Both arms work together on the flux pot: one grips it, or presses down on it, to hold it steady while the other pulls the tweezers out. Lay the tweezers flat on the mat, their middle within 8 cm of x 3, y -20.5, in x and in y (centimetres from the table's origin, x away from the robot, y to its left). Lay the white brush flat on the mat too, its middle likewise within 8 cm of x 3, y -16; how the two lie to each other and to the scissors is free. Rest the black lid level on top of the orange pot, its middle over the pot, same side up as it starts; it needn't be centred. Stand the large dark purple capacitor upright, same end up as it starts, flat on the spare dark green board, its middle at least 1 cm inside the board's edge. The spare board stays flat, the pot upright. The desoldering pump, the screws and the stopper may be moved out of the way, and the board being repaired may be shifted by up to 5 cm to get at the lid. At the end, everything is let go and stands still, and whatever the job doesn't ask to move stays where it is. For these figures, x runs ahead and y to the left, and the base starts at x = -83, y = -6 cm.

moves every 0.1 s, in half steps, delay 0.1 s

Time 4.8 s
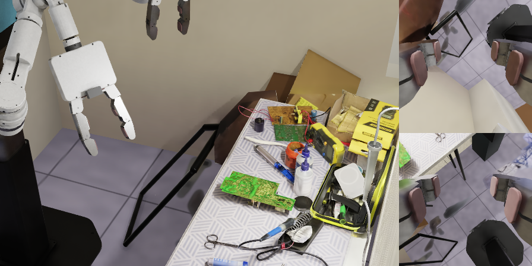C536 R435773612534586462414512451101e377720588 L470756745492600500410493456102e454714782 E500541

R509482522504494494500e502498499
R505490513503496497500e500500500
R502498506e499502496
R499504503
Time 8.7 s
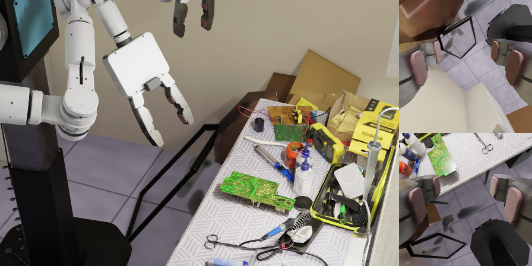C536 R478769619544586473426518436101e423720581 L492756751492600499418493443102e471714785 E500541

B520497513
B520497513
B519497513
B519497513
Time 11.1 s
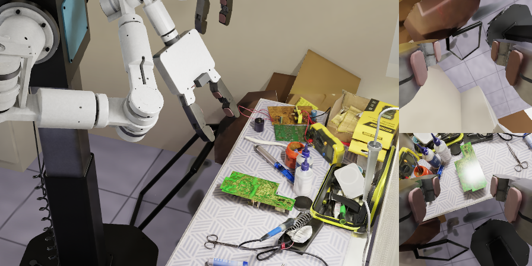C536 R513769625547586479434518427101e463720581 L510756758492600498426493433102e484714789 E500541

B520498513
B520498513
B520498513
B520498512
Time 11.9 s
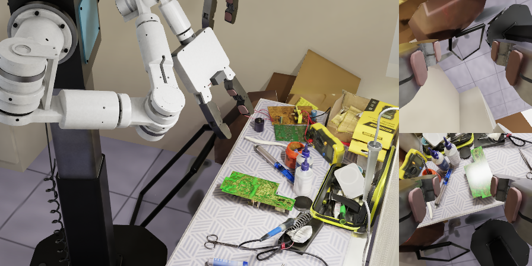C536 R524769629548586481438518424101e476720582 L515756761492600497429493430102e489714791 E500541

B520498513
B520498513
B520498513
B520499513
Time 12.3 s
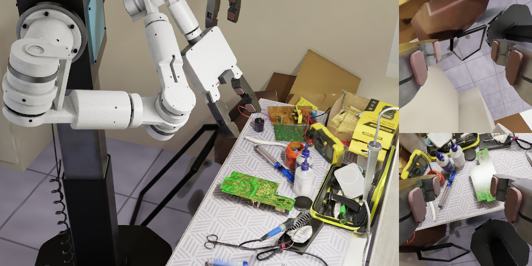C536 R530769630548586482439518423101e483720583 L518756763492600497430493429102e491714792 E500541

B520499513
B520498513
B520498513
B520498513
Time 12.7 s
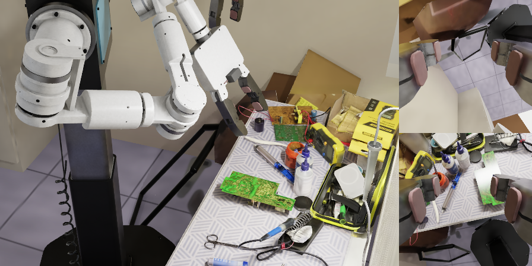C536 R535769633549586483441518421101e489720584 L521756765492600497432493427102e493714793 E500541

B520498513
B520498513
B520498513
B520498513
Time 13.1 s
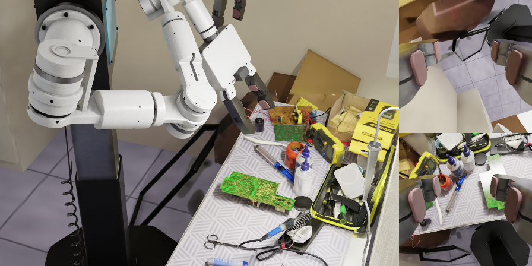C536 R541769635549586484443518420101e496720586 L523756766492600497433493426102e495714795 E500541

B520498513
B520498513
B520498513
B520498513
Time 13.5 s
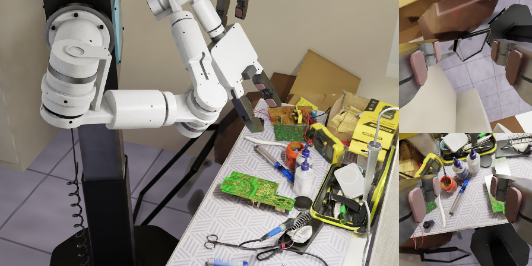C536 R546769637549586485444518419101e502720587 L526756768493600497435493424102e497714796 E500541

B520498513
B520498512
B520498513
B520498513
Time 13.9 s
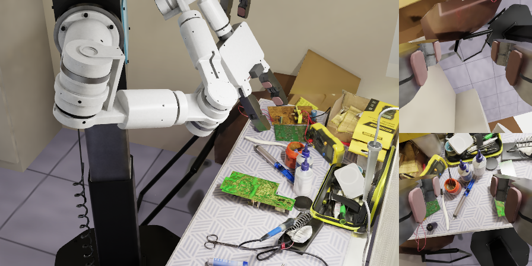C536 R552769639550586486446518418101e509720588 L529756770493600496437493423102e499714797 E500541

B520498513
B520498513
B520498513
B520498513
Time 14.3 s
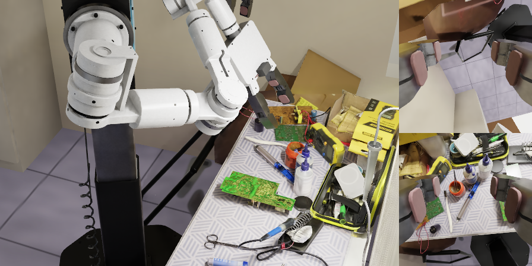C536 R557769642550586487448518416101e515720590 L531756772493600496438493422102e501714798 E500541

B520498513
B520498513
B520498513
B520498513
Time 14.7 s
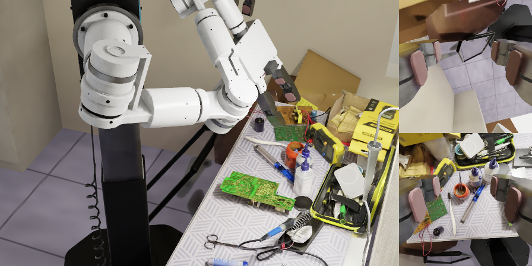C536 R562769644550586488450518415101e522720592 L534756774493600496440493420102e503714800 E500541

B515498509
B510499506
B506500504
hold
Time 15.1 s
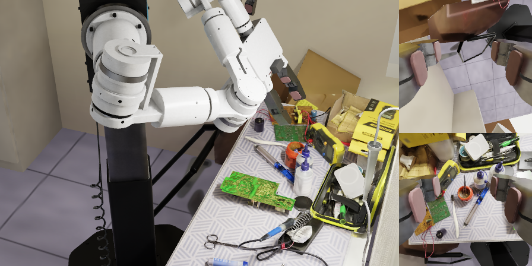C536 R566769646551586489451518415101e527720593 L536756776493600496441493419102e504714801 E500541

hold
hold
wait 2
R506504499503500504500 L503502488
R512510498505500509500 L507504477498500498500
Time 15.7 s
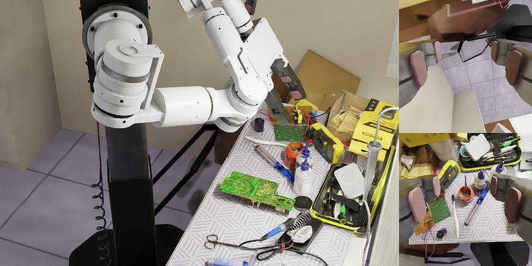C536 R567769647550586490451518414101e527720593 L535756776493600496442493419102e504714801 E500541

R527524495510504519500 L516512450497502494500e496494514
R539534493513506528500e512512467 L525516427495502491500e499494510
R548542486516506534500e515510460 L529520413497500492500
R550548488519506539500 L533522397495502489500
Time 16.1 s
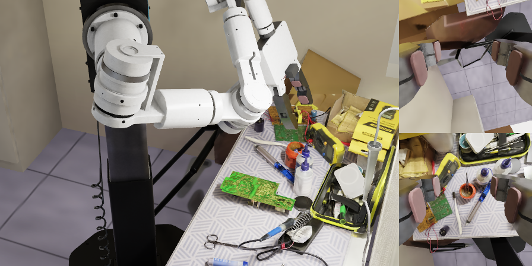C536 R573775647535593496448516416101e530721587 L540759764498600494441494419102e504714801 E500541

R550544486517508537500 L535524390493504489500e515518460
R544536488514508532500 L532524391493502489500e516518458
R531526492511506522500 L534524392493502489500
R514518498506504513500 L532522391493502489500
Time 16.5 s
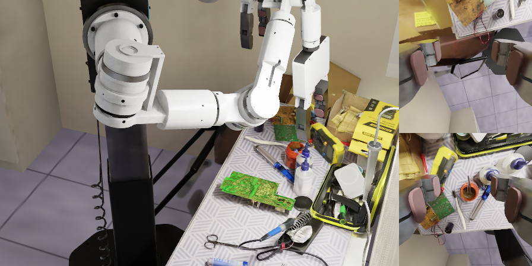C536 R583784645511599506441511420101e533720582 L547763741507599489440495420102e508718791 E500541

R506506499503500506500e493504519 L532522391493502489500
R497502506 L535524390493502489500
L535524390495502489500
L532524391495502489500
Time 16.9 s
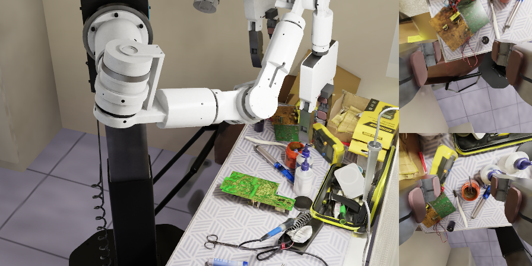C536 R584785645506599509440511421101e533721584 L556768718515597484439497421102e510722780 E500541

L533524389493502489500
L533524389493502489500
L530526393493502489500
L528530393493502489500
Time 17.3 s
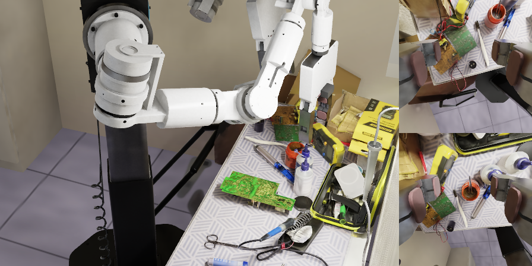C536 R584785645506599509440511421101e533721584 L564772694524595479438498421102e511726769 E500541

L524540394492502487500
L519548398492502487500
L515560403490502487500e463572459
L508570408488502484500e446590463
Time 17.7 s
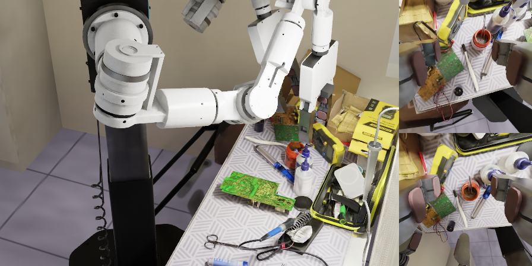C536 R584785645506599509440511421101e532721583 L570781672534590473438500422102e508734761 E500541

L500568423488500486500
L492564438489500489500
L491548459493500493500e446562477
L491532479496500498500e454550468
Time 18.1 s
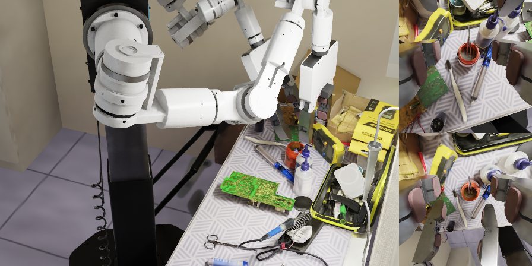C536 R584785645507599509440511421101e532721583 L571794656543583466437500422102e499749756 E500541

L494516485
L497506496
hold
hold
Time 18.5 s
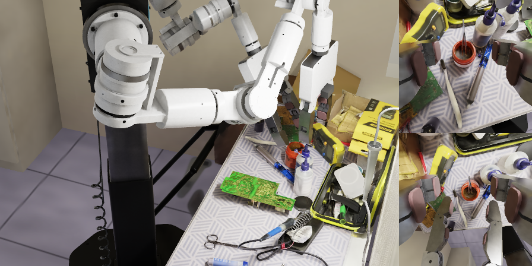C536 R584785645507599509440511421101e532721583 L570797654543583464438499422102e493755753 E500541

L506506499500500500460
L511512495500500500460
L513518496502500500477e483516476
L513520496502498500474e478520471
L507520495
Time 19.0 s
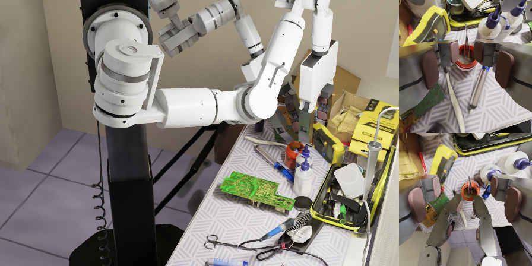C536 R584785645507599509440511421101e532721583 L573799653544582465437500422032e492756751 E500541

L504518497500500500508
L502516498
L500516500e479518487
L498510500e482516486
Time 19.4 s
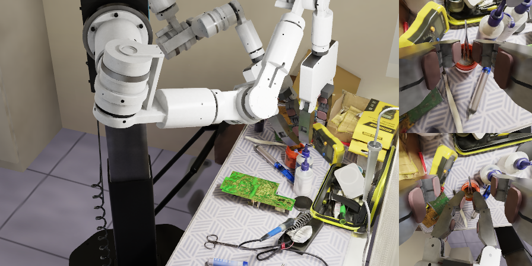C536 R584785645507599509440511421101e532721583 L574802652544582465438500422033e490758749 E500541

L496504498
hold
hold
L500500500498500500508
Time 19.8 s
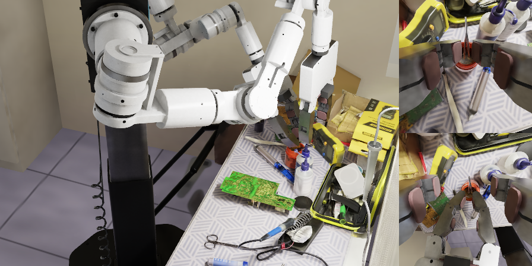C536 R584785645507599509440511421101e532721583 L574803652544582465438500422034e488759748 E500541

hold
hold
L500500500500500500506
hold
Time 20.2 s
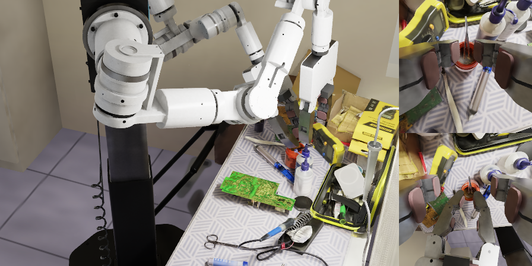C536 R584785645507599509440511421101e532721583 L574803652544582465438500422037e488759748 E500541

hold
hold
hold
hold
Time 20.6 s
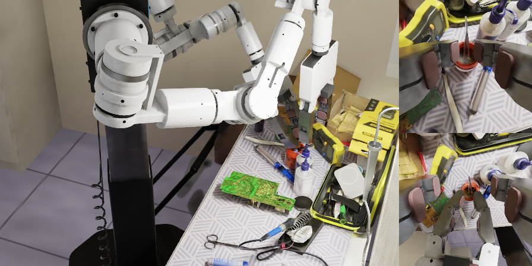C536 R584785645507599509440511421101e532721583 L574803652544582465438500422034e488759748 E500541

hold
hold
hold
hold
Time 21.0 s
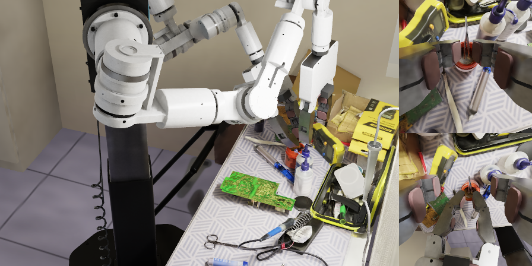C536 R584785645507599509440511421101e532721583 L574803652544582465438500422032e488759748 E500541

L500500500500500500505
hold
hold
L500500500500500500507
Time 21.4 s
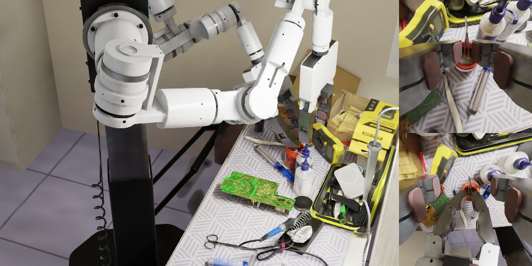C536 R584785645507599509440511421101e532721583 L574803652544582465438500422033e488759748 E500541

hold
hold
L500500500500500500506
hold
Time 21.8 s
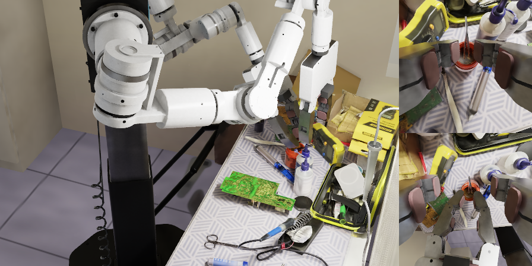C536 R584785645507599509440511421101e532721583 L574803652544582465438500422037e488759748 E500541

hold
L500500500500500500505
hold
hold
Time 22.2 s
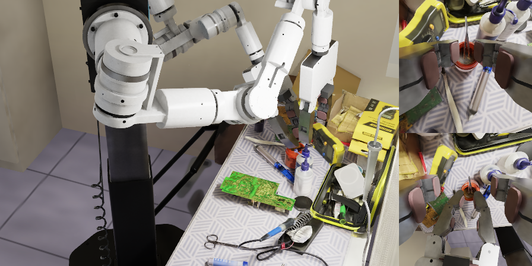C536 R584785645507599509440511421101e532721583 L574803652544582465438500422036e488759748 E500541

hold
L500502500500500500506
hold
hold
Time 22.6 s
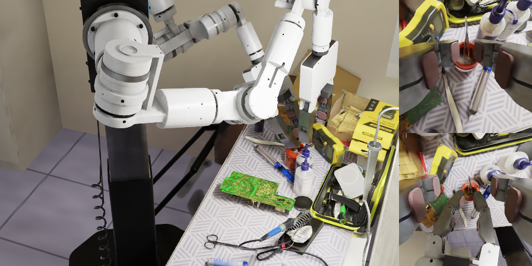C536 R584785645507599509440511421101e532721583 L574803652544582465438500422034e488759748 E500541

hold
L500500500500500500506
hold
hold
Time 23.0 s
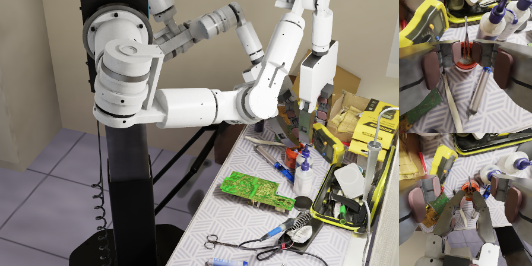C536 R584785645507599509440511421101e532721583 L574804652544582465438500422032e487759748 E500541

L500500500500500500505
hold
hold
L500500500500500500508
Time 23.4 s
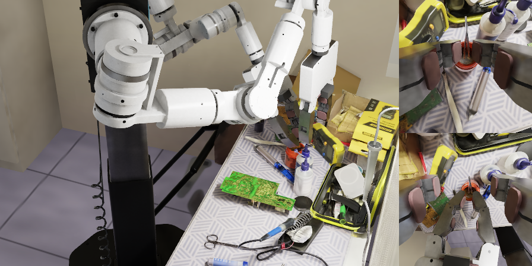C536 R584785645507599509440511421101e532721583 L574804652544582465438500422034e487759748 E500541

hold
hold
L500500500500500500507
hold
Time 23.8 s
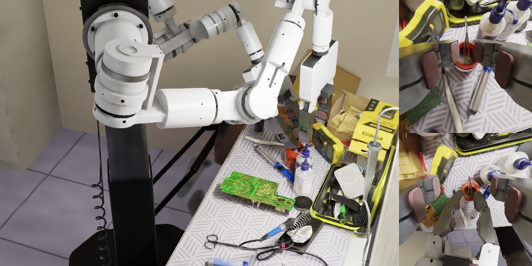C536 R584785645507599509440511421101e532721583 L574804652544582465438500422037e487759748 E500541

hold
L500502500500500500505
hold
hold
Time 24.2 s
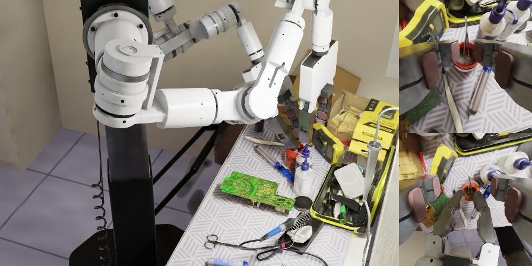C536 R584785645507599509440511421101e532721583 L574804652544582465438500422035e487759748 E500541

hold
L500500500500500500509
hold
hold
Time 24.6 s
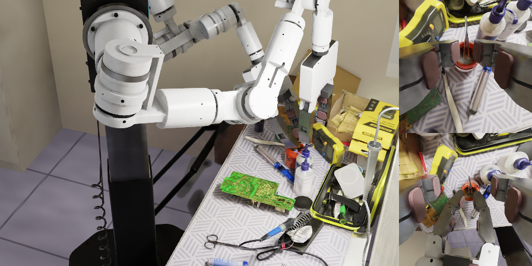C536 R584785645507599509440511421101e532721583 L574804652544582465438500422033e487760748 E500541

L500502500500500500505
hold
hold
hold
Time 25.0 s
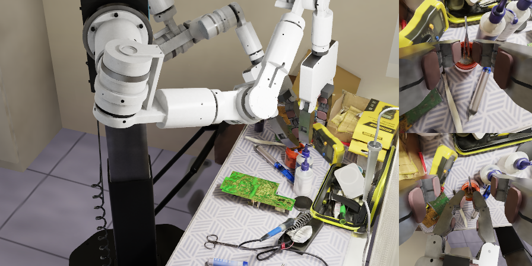C536 R584785645507599509440511421101e532721583 L574804652544582464438499422031e487760748 E500541

L500500500500500500506
hold
L500502500
L500502500500500500505
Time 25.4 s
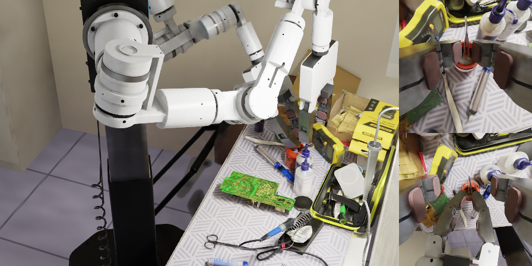C536 R584785645507599509440511421101e532721583 L574804652544582464438499422032e487760748 E500541

L500500500500500500505
hold
hold
L500502500500500500506
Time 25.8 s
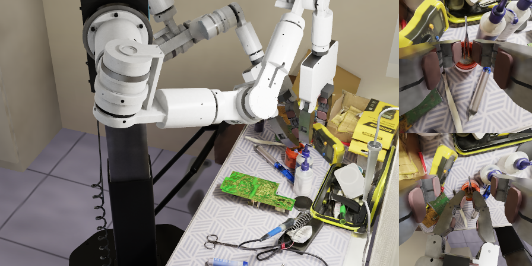C536 R584785645507599509440511421101e532721583 L574804652544582464438499422034e487760748 E500541

hold
hold
L500500500500500500505
hold
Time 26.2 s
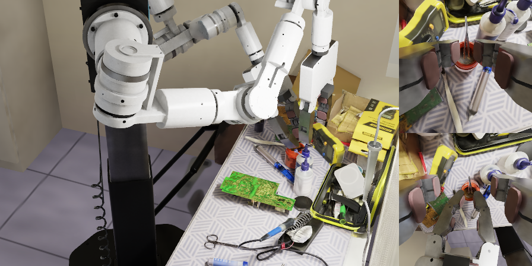C536 R584785645507599509440511421101e532721583 L574804652544582464438499422037e487760748 E500541

hold
L500502500
L500502500500500500505
hold
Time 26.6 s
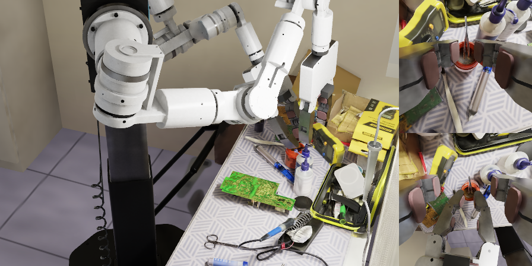C536 R584785645507599509440511421101e532721583 L574804652544582464438499422037e487760748 E500541

hold
L498502500500500500505
hold
hold
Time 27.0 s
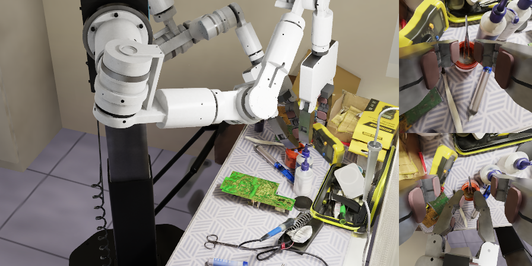C536 R584785645507599509440511421101e532721583 L574804652544582464438499421035e487760748 E500541

hold
L500500500500500500506
hold
hold
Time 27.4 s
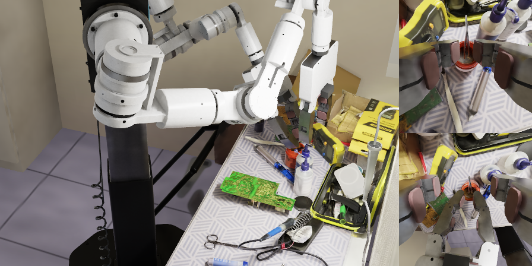C536 R584785645507599509440511421101e532721583 L574804652544582464438499421033e487760748 E500541

L500502500500500500506
hold
hold
hold
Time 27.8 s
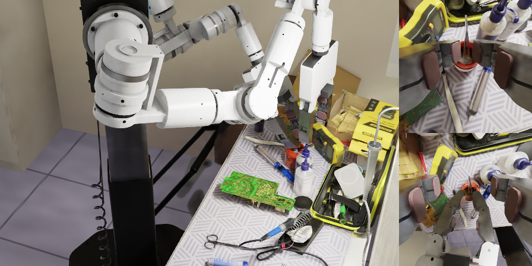C536 R584785645507599509440511421101e532721583 L574804652544582464438499421031e487760748 E500541

L500500500500500500506
hold
hold
hold
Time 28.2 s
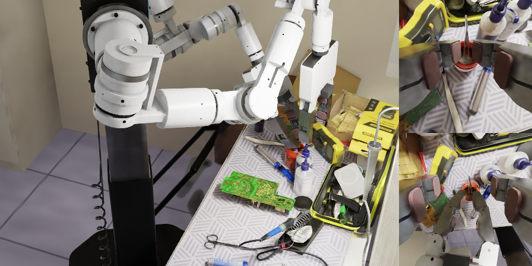C536 R584785645507599509440511421101e532721583 L574804652544582464438499421032e487760748 E500541

L500502500500500500505
hold
hold
L500500500500500500506
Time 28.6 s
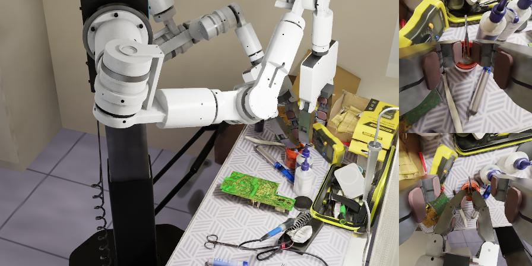C536 R584785645507599509440511421101e532721583 L574804652544582464438499421033e487760748 E500541

hold
hold
hold
hold
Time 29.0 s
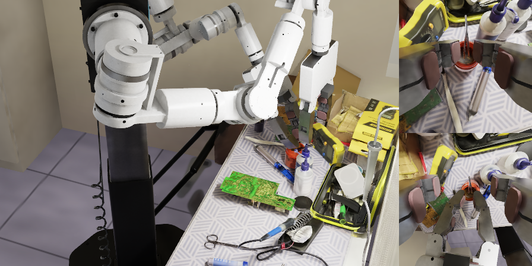C536 R584785645507599509440511421101e532721583 L574804652544582464438499421036e487760748 E500541

L500502500
hold
L500500500500500500506
hold
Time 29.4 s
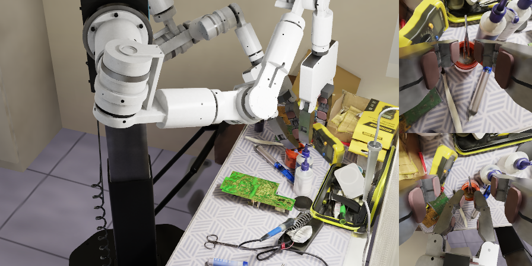C536 R584785645507599509440511421101e532721583 L574804652544582464438499421037e487760748 E500541

hold
L500502500500500500505
L500502500500500500505
hold
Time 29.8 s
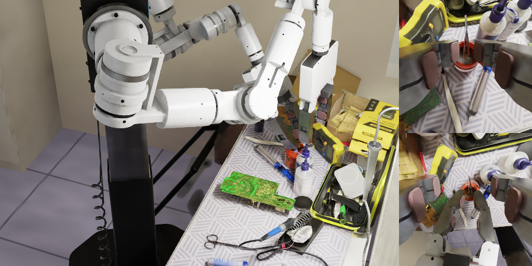C536 R584785645507599509440511421101e532721583 L574804652544582464438499421035e487760748 E500541

hold
L500502500500500500505
hold
hold
